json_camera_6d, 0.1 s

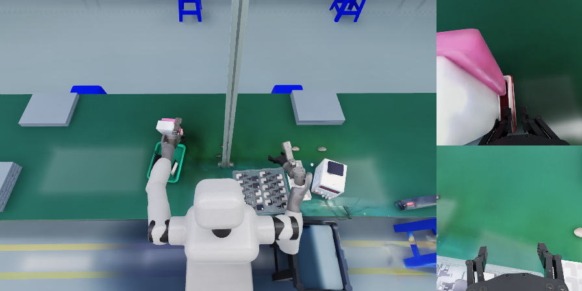R 340 56 1361, -22 -37 90, 96 -25 13, 72. L -255 -67 1598, 7 -18 98, 99 11 -5, 13. Camera 1402, 1 -49 -87
{"right": {"position": [0.340, 0.056, 1.361], "rotation": [-0.181, -0.891, -0.416, 0.958, -0.255, 0.130], "gripper": 0.072}, "left": {"position": [-0.255, -0.067, 1.598], "rotation": [0.095, -0.978, -0.188, 0.993, 0.107, -0.053], "gripper": 0.013}}

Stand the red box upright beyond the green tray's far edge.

{"right": {"position": [0.340, 0.056, 1.361], "rotation": [-0.180, -0.891, -0.416, 0.958, -0.255, 0.130], "gripper": 0.072}, "left": {"position": [-0.255, -0.064, 1.599], "rotation": [0.093, -0.978, -0.185, 0.993, 0.104, -0.051], "gripper": 0.013}}
